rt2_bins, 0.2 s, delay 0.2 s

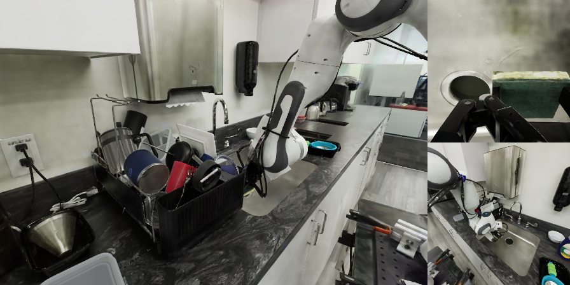R 568 -114 -48, 30 -5 -95, 23 97 2, 67. Camera 246 562 428, 55 -77 -34, -82 -58 -1

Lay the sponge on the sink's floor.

0 128 128 116 129 128 128 66
